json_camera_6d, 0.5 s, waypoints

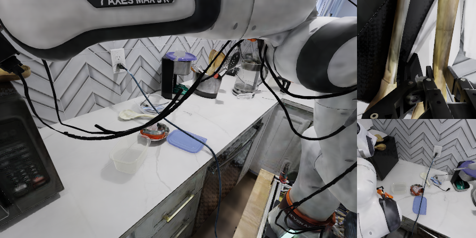R -436 -124 309, -87 43 25, -49 -66 -58, 23. Camera 504, 7 -84 -55
{"arm": {"position": [-0.436, -0.124, 0.309], "rotation": [0.081, 0.623, -0.778, -0.489, -0.656, -0.576], "gripper": 0.023}}

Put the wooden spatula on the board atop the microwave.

{"arm": {"position": [-0.497, -0.104, 0.296], "rotation": [0.029, 0.620, -0.784, -0.440, -0.696, -0.567], "gripper": 0.000}}
